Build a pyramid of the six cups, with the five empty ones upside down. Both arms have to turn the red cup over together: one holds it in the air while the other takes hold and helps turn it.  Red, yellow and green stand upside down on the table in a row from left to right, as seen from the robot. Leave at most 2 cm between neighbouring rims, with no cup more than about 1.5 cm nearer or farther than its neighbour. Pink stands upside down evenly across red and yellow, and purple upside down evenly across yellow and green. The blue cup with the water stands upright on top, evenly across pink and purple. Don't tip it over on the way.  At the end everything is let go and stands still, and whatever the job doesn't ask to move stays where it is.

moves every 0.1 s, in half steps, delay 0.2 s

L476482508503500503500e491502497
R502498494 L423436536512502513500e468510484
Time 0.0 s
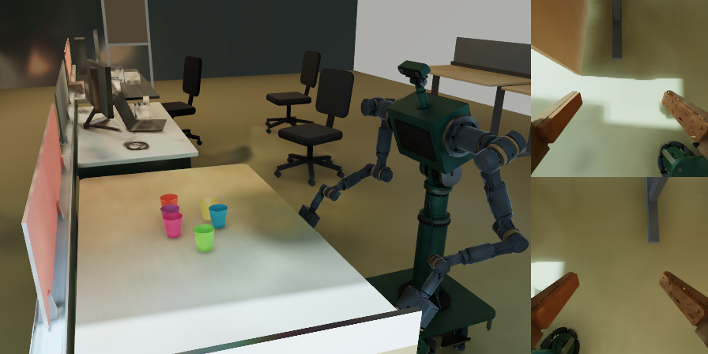C520 R543786819453587484466499594072e647710862 L626787628449584482467500594072e735709661 E500531

R502498494 L355364575524508526500e435516469
L322300613532518535500e407516457
L330252644535528538500e389512448
L372230666536540535500e380504445
L428236672531548531500e383494448
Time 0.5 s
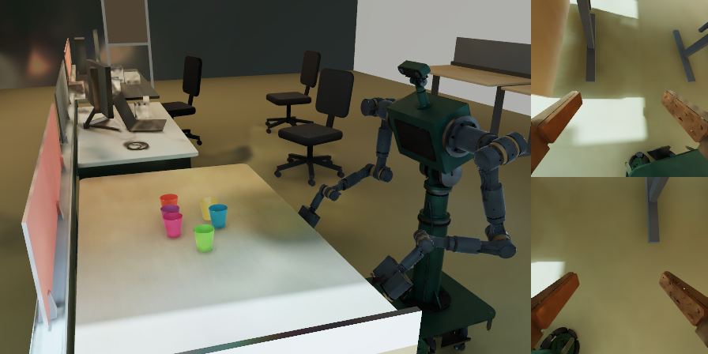C520 R543786819453587484466499594072e647710862 L595753648432573504478474594072e721712655 E500531

L482272653523548525500e397486456
L516332619514542520500e421484465
L521404570507528511500e454488479
L510468525501510503500e481496493
L501498503
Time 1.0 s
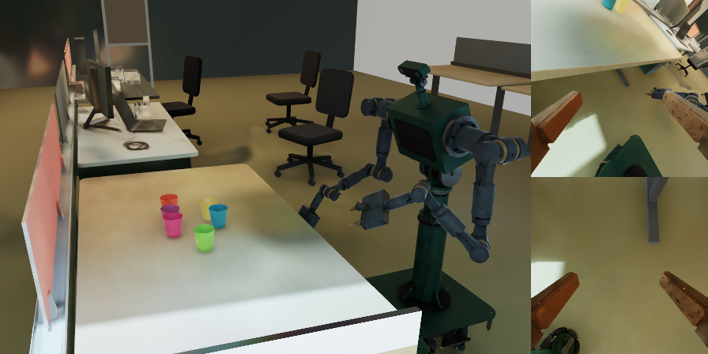C520 R543786819453587484466499594072e647710862 L585695686427550547523453585072e695710644 E500531

L502506501
L502506501
L502506501
L503506499
L503504499
hold
L490510488494500498500e492496488
L462526448484496492500e465480457
L428536388471488485500e434458420
L403526323462476482500e414432392
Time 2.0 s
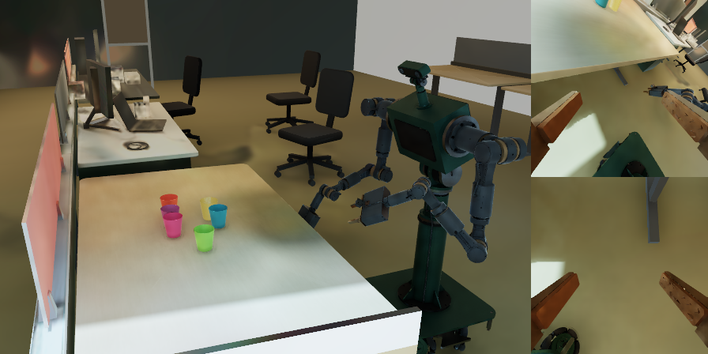C520 R543786819453587484466499594072e647710862 L582696684430555545523457587072e688705637 E500531

L395498269462466482500e410408379
L404460241468460484500e420392383
L428428245474458488500e436390397
L456418290483464494500e456404422
L479440371492478497500e477438453
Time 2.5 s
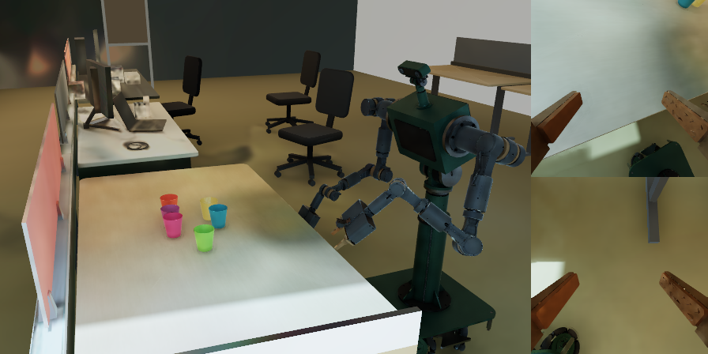C520 R543786819453587484466499594072e647710862 L561696632433574509492481598072e672689615 E500531

L493474449498490499500e492474482
L498494489
hold
hold
hold
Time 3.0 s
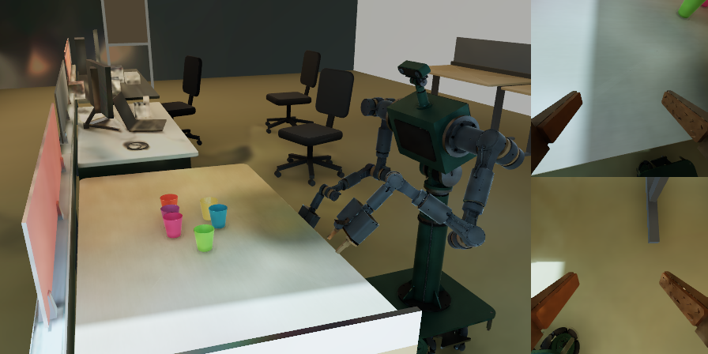C520 R543786819453587484466499594072e647711862 L556686609434575495478487597072e666676604 E500531

R505486468492502497500e498500495
R526450388474506488500e487502483
R559406300455508477500e476504468
R599370255447504465500e468502459
R634356264451498459500e467502456
R638370316463492463500e474500461
R596414390479490477500e486500476
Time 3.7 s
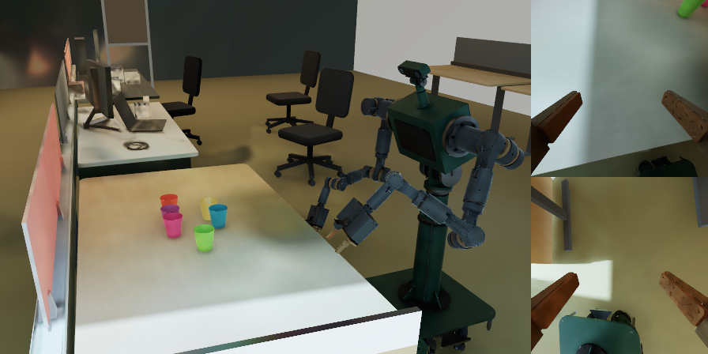C520 R560765777471586458476536590072e642711856 L556686609434575495478487597072e666676604 E500531

R538466461493496491500e493500491
R505494493
hold
hold
hold
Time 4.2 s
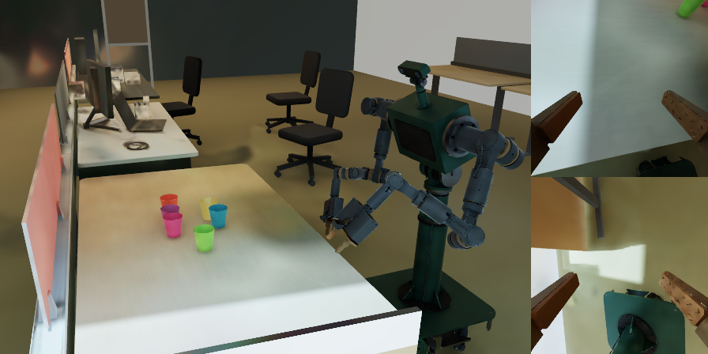C520 R577750756485582445478552583072e638711847 L556686609434575495478487597072e666676604 E500531

R487482489496504500500e497500490
R451430460486516503500e485500458
R409362428471532504500e470496419
R383298406456544503500e458486382
R380252405445548499500e452470359
R394220416436548494500e452452346
R418214438430546487500e459436344
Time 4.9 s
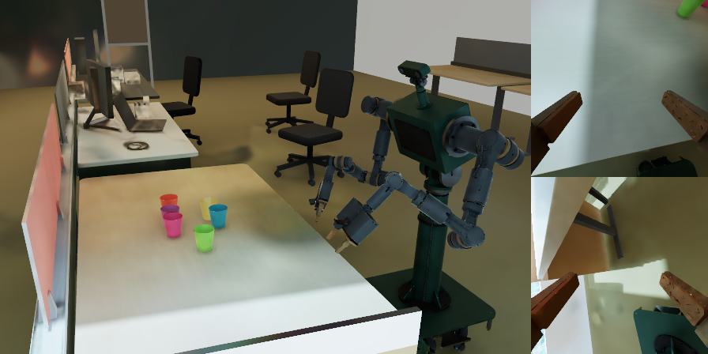C520 R557717741468567433499570571072e632708831 L556686609434575495478487597072e666676604 E500531

R448228457430538483500e473424354
R474260473435528478500e482418370
R495302485444520477500e492422395
R505356493458512482500e502438424
R506418496474506490500e505462457
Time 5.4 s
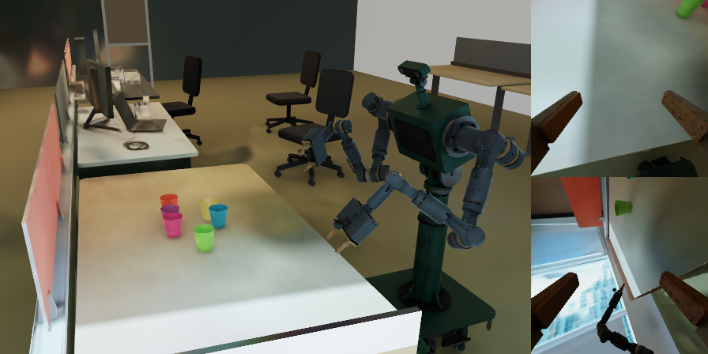C520 R540650729448529420530594514072e624692796 L556686609434575495478487597072e666676604 E500531

R505470498491502497500e504486484
R503494499
hold
hold
hold
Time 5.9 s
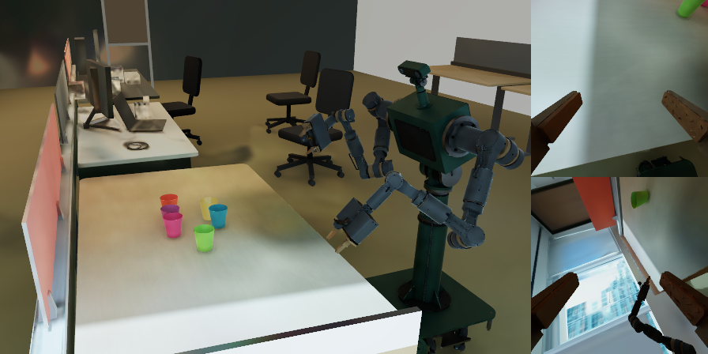C520 R541635728446520418536593498072e624684787 L556686609434575495478487597072e666676605 E500531

hold
B504497500
B508494500
B511490500
B514488500
B515487500
B515487500
B515487500
B515487500
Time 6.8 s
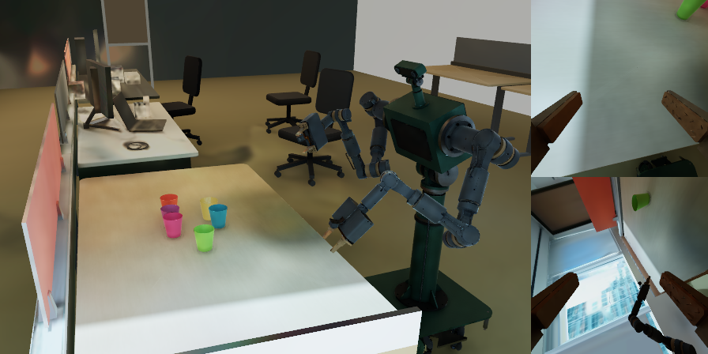C520 R537634730446520418536593498072e620684788 L552686611434575495478487597072e662676606 E500531

B514487500
B514487500
B514487500
B515487500
B515487500
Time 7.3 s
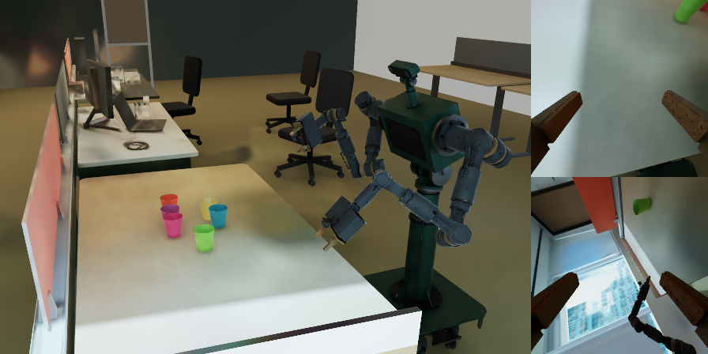C520 R531634732446520418536593498072e614684790 L546686613434575495478487597072e656676608 E500531

B515486500
B515486500
B515486500
B515487500
B515487500
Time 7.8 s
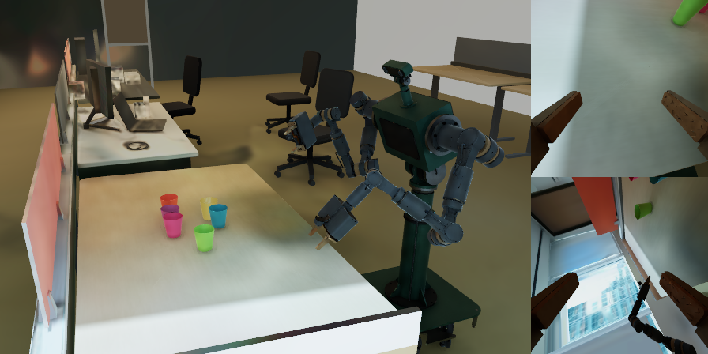C520 R526634734446520418536593498072e609684792 L540686615434575495478487597072e650676610 E500531

B515487500
B514487500
B514487500
B514487500
B515487500
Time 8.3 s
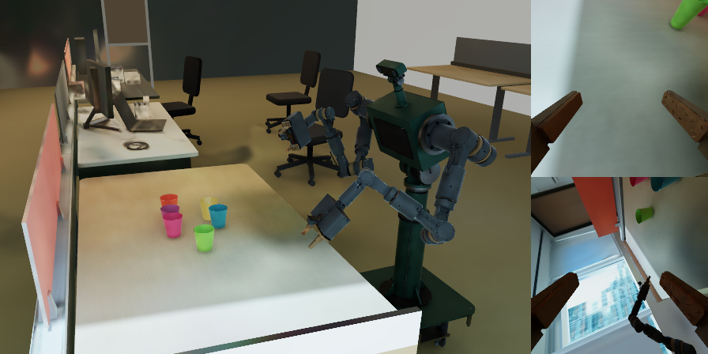C520 R520634736446520418536593498072e603684795 L535686617434575495478487597072e645676613 E500531

B515487500
B515487500
B515487500
B515487500
B515487500
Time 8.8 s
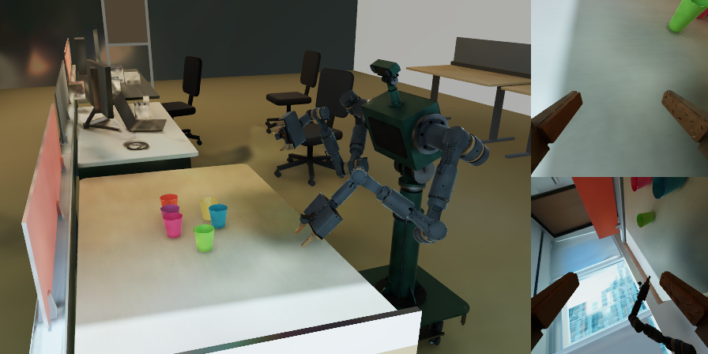C520 R514634739446520418536593498072e597684797 L528686620434575495478487597072e638676615 E500531

B515487500
B515487500
B514487500
B514487500
B514487500
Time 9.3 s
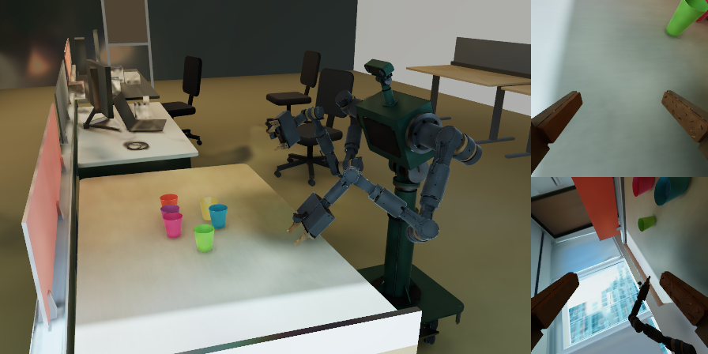C520 R508634741446520418536593498072e592684799 L523686622434575495478487597072e633676617 E500531

B515487500
B515487500
B515486500
B515486500
B515486500
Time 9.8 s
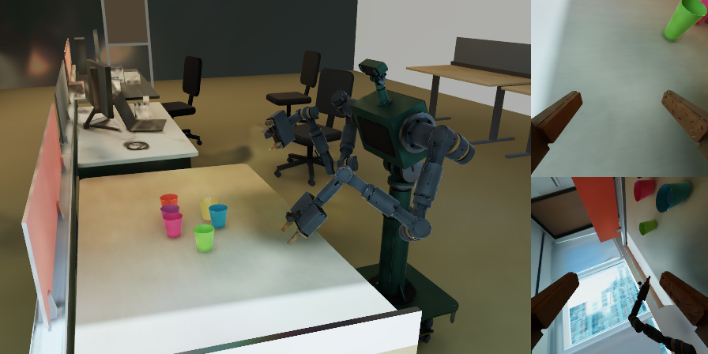C520 R503634743446520418536593498072e586684801 L518686624434575495478487597072e628676619 E500531

B515487500
B515487500
B515487500
B514487500
B514487500
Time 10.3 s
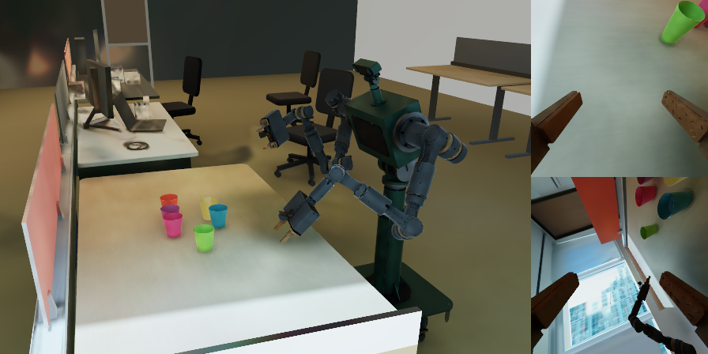C520 R496634745446520418536593498072e579684804 L511686626434575495478487597072e621676622 E500531

B514487500
B515487500
B515487500
B515487500
B515487500
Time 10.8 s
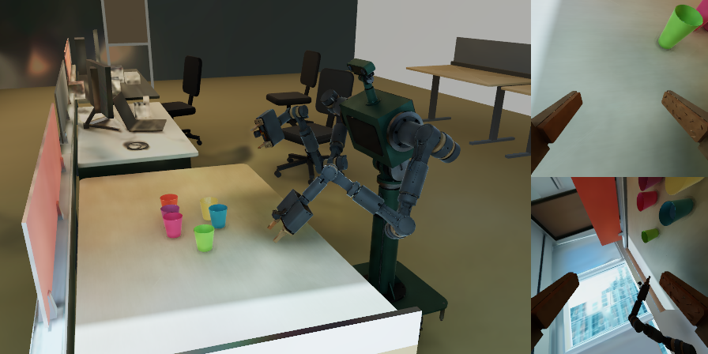C520 R491634747446520418536593498072e574684806 L506686628434575495478487597072e616676624 E500531

B515487500
B515487500
B515487500
B514487500
B514487499
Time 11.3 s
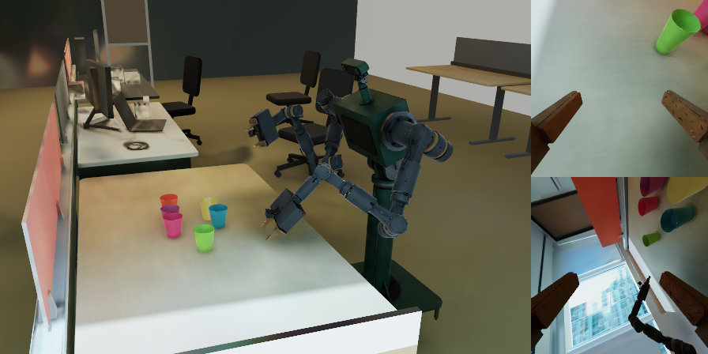C520 R486634750446520418536593498072e569684808 L500686630434575495478487597072e610676626 E500531

B514487499
B515487500
B515486500
B515486500
B515486500
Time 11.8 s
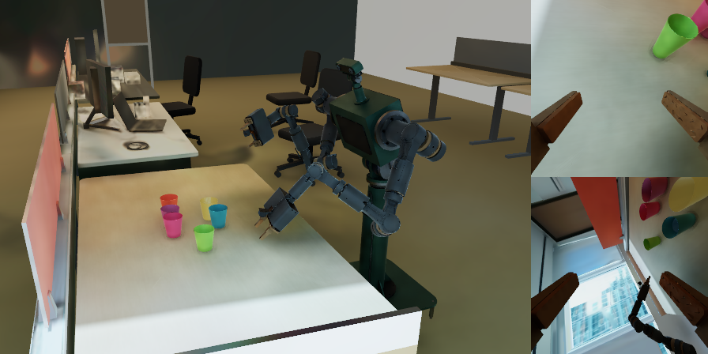C520 R480634752446520418536593498072e563684810 L495686633434575495478487597072e605676628 E500531

B515487500
B515487500
B515487500
B515487500
B514487500
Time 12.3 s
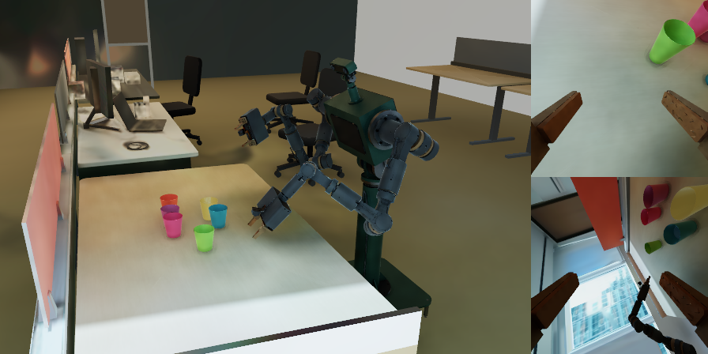C520 R474634754446520418536593498072e557684813 L489686635434575495478487597072e599676630 E500531

B514487500
B514487500
B515487500
B515487500
B515487500
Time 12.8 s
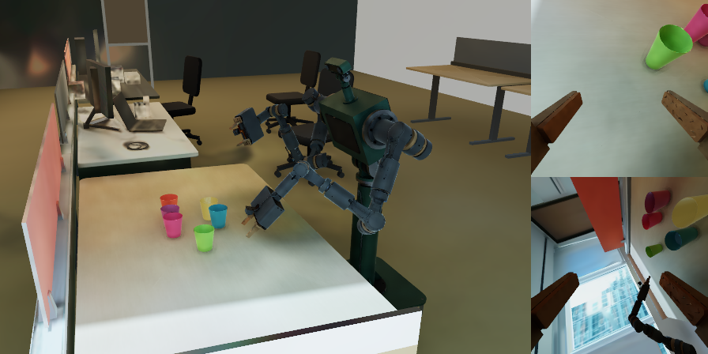C520 R468634757446520418536593498072e551684815 L483686637434575495478487597072e593676633 E500531

B515487500
B515487500
B515487500
B515487500
B514487500
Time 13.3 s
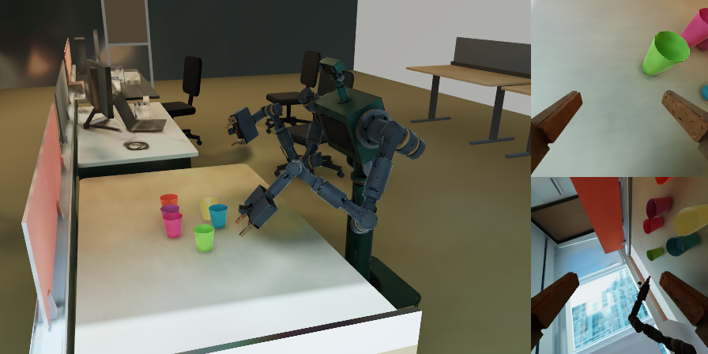C520 R462634759446520418536593498072e545684817 L477686640434575495478487597072e587676635 E500531

B514487500
B514487500
B515487500
B515487500
B515486500
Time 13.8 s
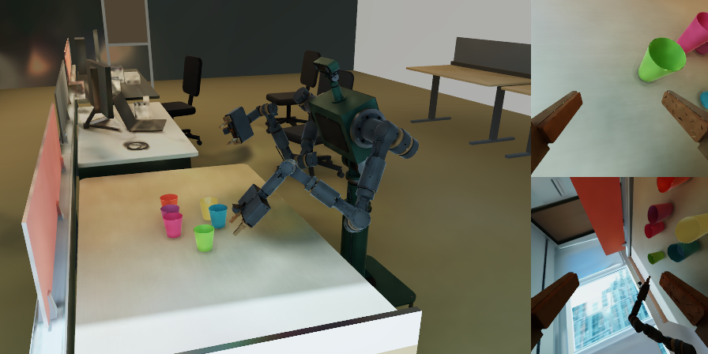C520 R457634761446520418536593498072e540684819 L472686642434575495478487597072e582676637 E500531

B515486500
B515486500
B515487500
B515487500
B515487500
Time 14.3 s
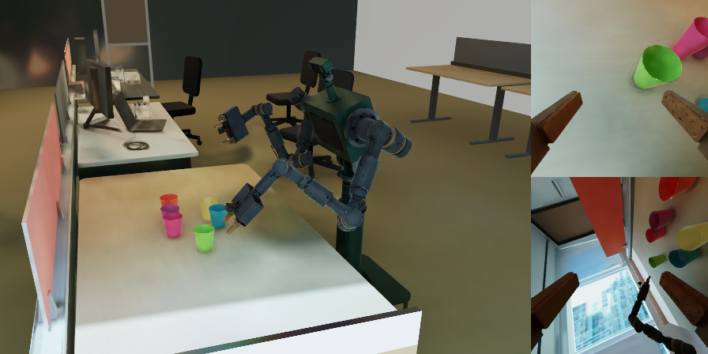C520 R451634763446520418536593498072e534684821 L466686644434575495478487597072e576676639 E500531

B515487500
B515487500
B514487500
B514487500
B514487500
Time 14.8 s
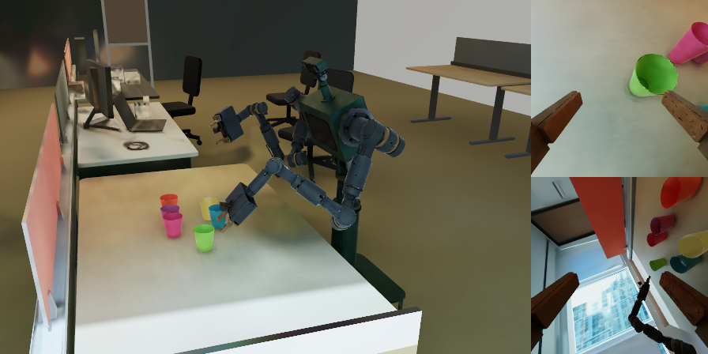C520 R445634765446520418536593498072e528684824 L459686646434575495478487597072e569676642 E500531

B515487500
B515487500
B515487500
B515487500
B515487500
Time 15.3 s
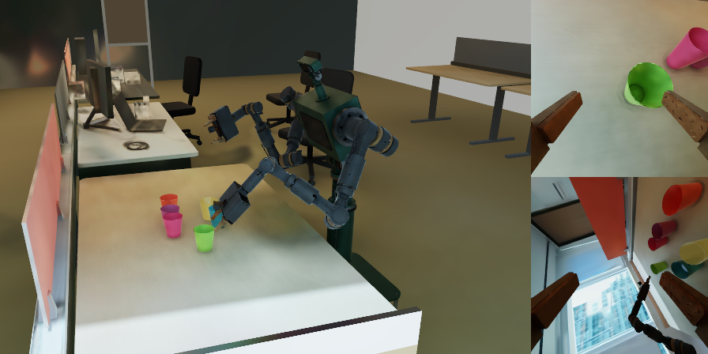C520 R440634767446520418536593498072e523684826 L454686648434575495478487597072e564676644 E500531

B515487500
B515487500
B514487500
B514487500
B514487500
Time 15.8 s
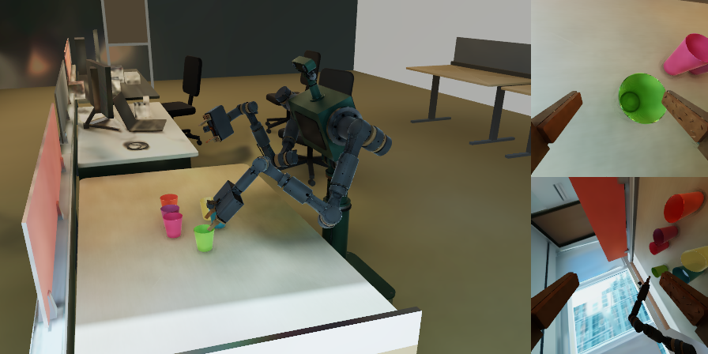C520 R433634770446520418536593498072e516684828 L448686651434575495478487597072e558676646 E500531

B515487500
B511490500
B508493500
B504496500
hold
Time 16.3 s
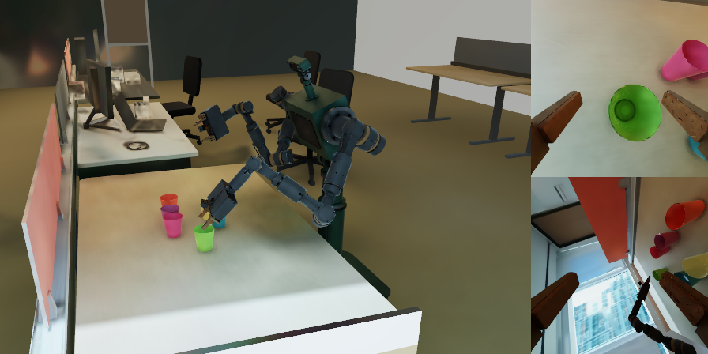C520 R429634772446520418536593498072e512684830 L443686653434575495478487597072e554676648 E501532

hold
hold
E558589
E558589
E523547
E501509
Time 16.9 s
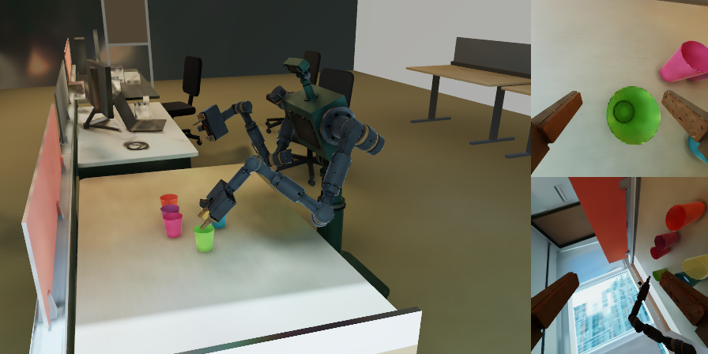C520 R428634772446520418536593498072e511684830 L443686653434575495478487597072e553676648 E507540

hold
hold
L502510497500500500460
L503522495500500500460
L506528494498500499467
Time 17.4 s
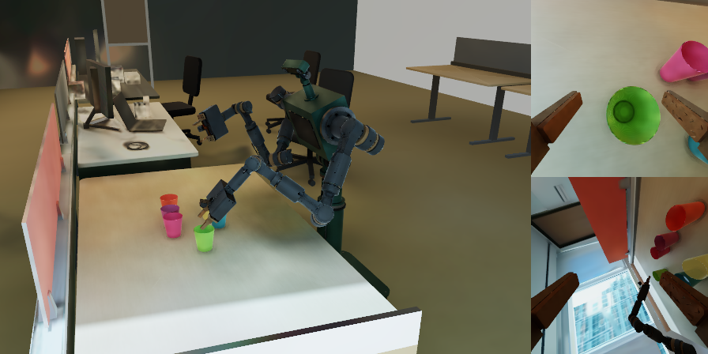C520 R428634772446520418536593498072e511684830 L443686653434575495478487597067e553677648 E511549

L505526496498500499479
L502526497500500500490
L501526498
L500526500
L500524500
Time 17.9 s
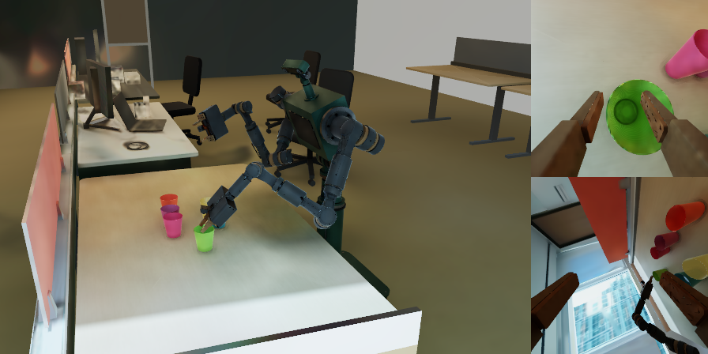C520 R428634772446520418536593498072e511684830 L443693653434575495478487597032e556680649 E511549

L502520501
L502518501
L501518498
L501514498
L500512500500500500483
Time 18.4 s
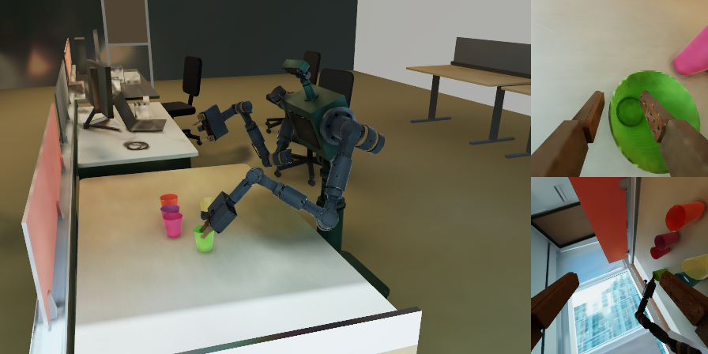C520 R428634772446520418536593498072e511684830 L443698652434575495478487597031e558682650 E511549

L500510500500502500483
L500506500500502500477
L500500500500500500484
L500500500500500500493
hold
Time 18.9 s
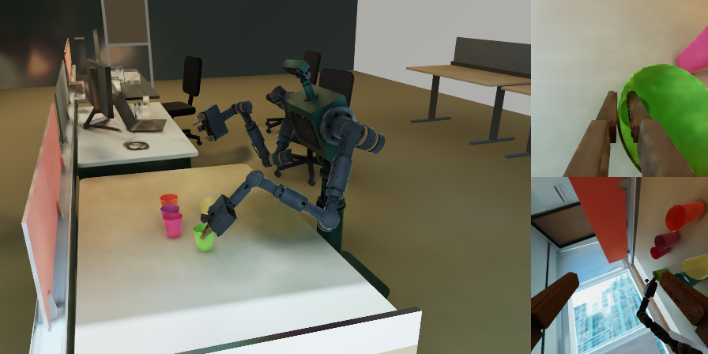C520 R428634772446520418536593498072e511684830 L443700652434575495479487597006e559683650 E511549

L500488500
L500476500
L500470500
L500474500
L498486499
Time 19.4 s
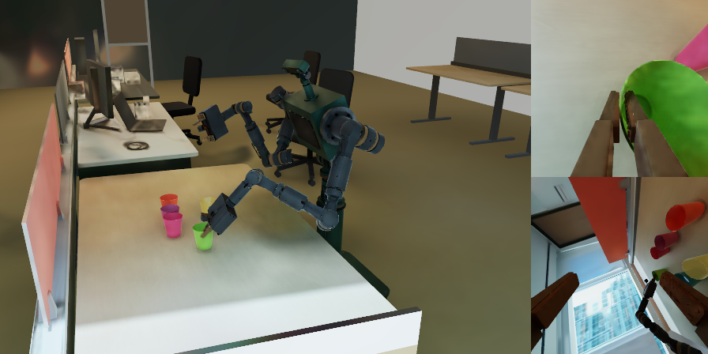C520 R428634772446520418536593498072e511684830 L443698652435576495479487597004e558682650 E511549

L498496499
hold
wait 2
L488498532510500503497e493508512
L458486622540504515497e476524544
L431460729576508525497e459540585
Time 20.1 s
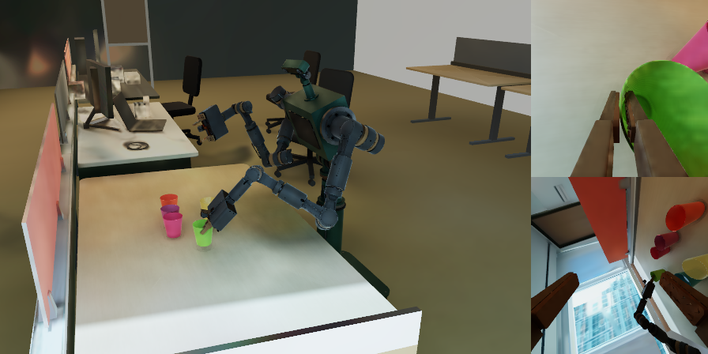C520 R428634772446520418536593498072e511684830 L443696653434575496478486597004e556682652 E511549

L426414799604510525497e445546619
L442358824622514522497e440542643
L472404686572510513497e465522589
L491384660572510508497e472514590
L502324694602514504497e466512620
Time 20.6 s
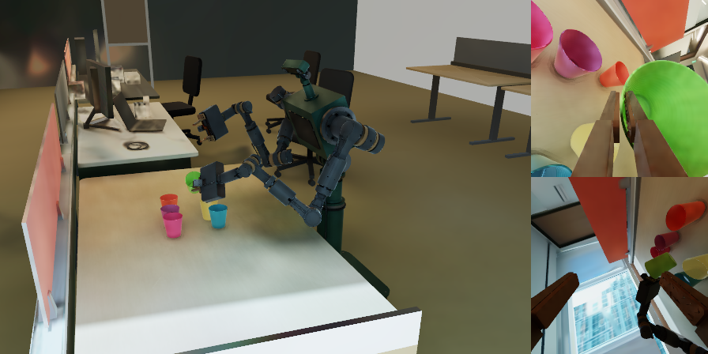C520 R428634772446520418536593498072e511684830 L428674716424541551494418558004e545690676 E511549

L515322670595518501497e470506617
L513384592558512500497e480498572
L506456534521506501497e494500529
L501494505
hold
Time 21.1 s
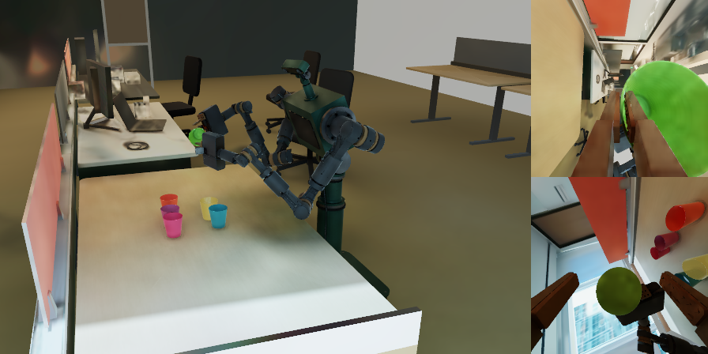C520 R428634772446520418536593498072e511684831 L429640751431497572499400495004e539692697 E511549

hold
hold
R506496494494500494500 L500500507
R513492489489500487500 L499500513
R510492483493500491500 L498502520
R503496479e486508512 L498502522
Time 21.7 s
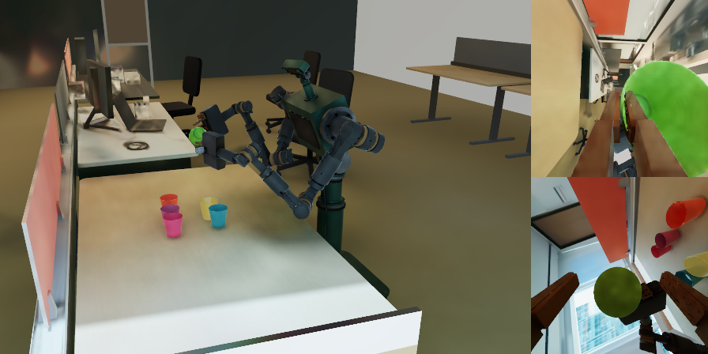C520 R429634771446519418539592496072e511684830 L429640751431497573499400495004e539692698 E511549

R501496479e478512517 L499502521
R498500487 L501502514
R501502491 L501502510
R500500496500500500483 L500502504
R501500498500500500483e487506511 L499500502
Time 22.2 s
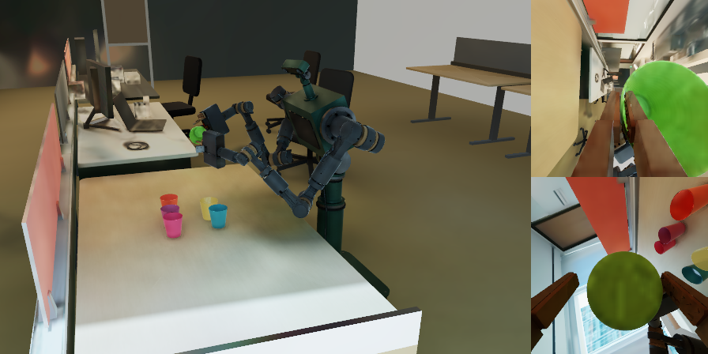C520 R429632768446518418541591493072e510684831 L429640756431497573499400495004e538692701 E511549

R500498500500500500491e486508512
hold
L500500500500500500527
L500498500500500500527
R499492509500500500506 L501490491500500500520
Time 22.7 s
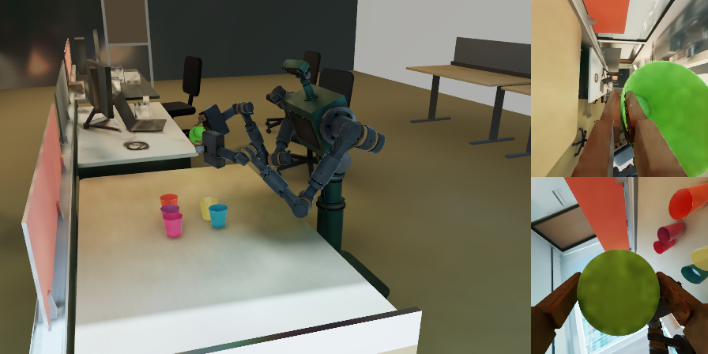C520 R429633768446519418542591493059e509685832 L429640756431497572499400494007e538692702 E511549

R499486518 L501484482500500500508
R498484522 L501482479
R498484522 L502480478
R499484521 L502480478
R498486520e473500510 L501482479
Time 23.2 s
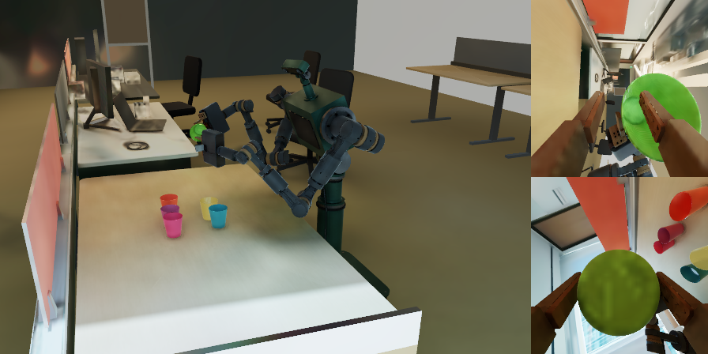C520 R429631770446519418541591494059e506684832 L429638753431497573499400495030e537691700 E511549

R498492511e480502509 L499490490
R498498503 L499496497
hold
hold
R500514500506500501500e501502503
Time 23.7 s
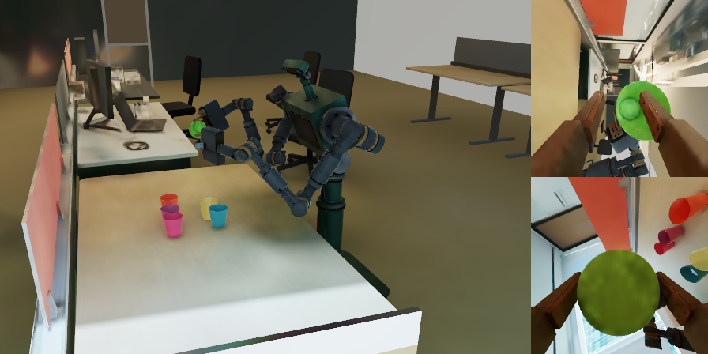C520 R428629774446519418542591494059e503684834 L429635750431497573499400495030e536689698 E511549

R504550498525500508500e508508507
R511596497550500514500e516516512
R520634505569500518500e525524520
R531656518583496521500e534530525
R544664536594490521500e540530526
R553656552599486522500e542530527
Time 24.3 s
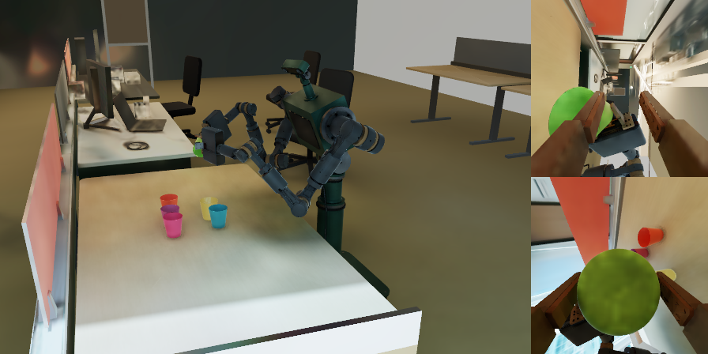C520 R433655775442549435528587540059e508688837 L429635750431497573499400495030e536689698 E512549

R562640565598482519500e545530529
R567616570593482516500e546526528
R567588570583482512500e546522525
R562564560569484509500e539516521
R548540545551488505500e530512516
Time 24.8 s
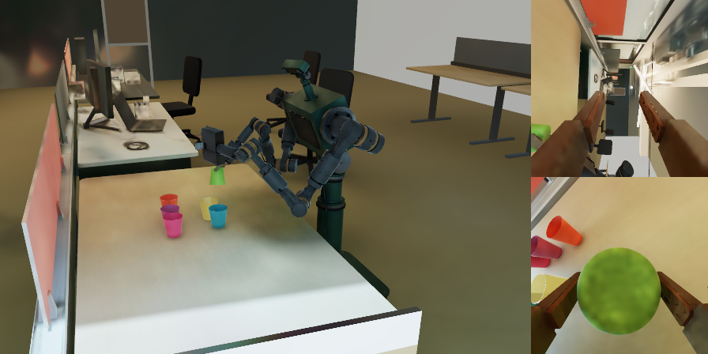C520 R447687791437575479508532594059e518695843 L429635750431497573499400495030e536689698 E512549

R530522527530492501500e518506509
R511508509511498502500e507502504
hold
hold
hold
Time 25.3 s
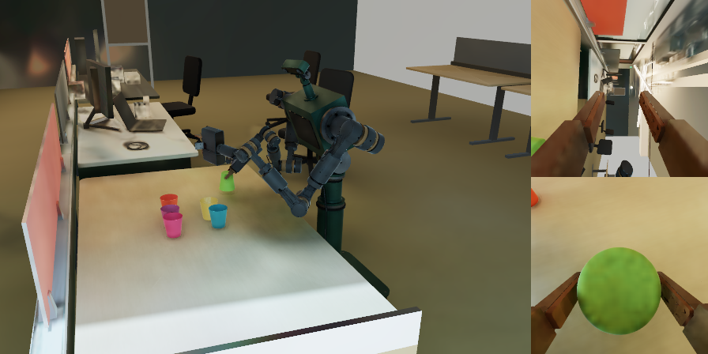C520 R456695799436576499500501600059e524697846 L429635750431497573499400495030e536689697 E512549

hold
L502510508493500500500e501500498
L508538526469504505500e495496488
L515576541441510509500e489488475
L521610543418512512500e485482463
L527634525401516513500e483476455
L530644497389518515500e482472452
